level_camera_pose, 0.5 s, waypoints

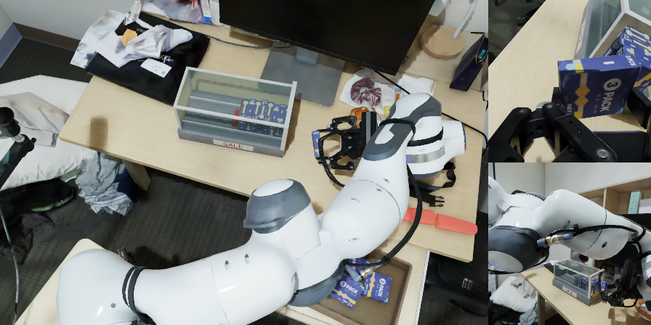R 202 997 525, -83 52 22, 2 -36 93, 68. Camera 1122, 0 90 43, 100 0 0
R551749381417552522502464593068

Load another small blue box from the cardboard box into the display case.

R548754402422544546550499587068
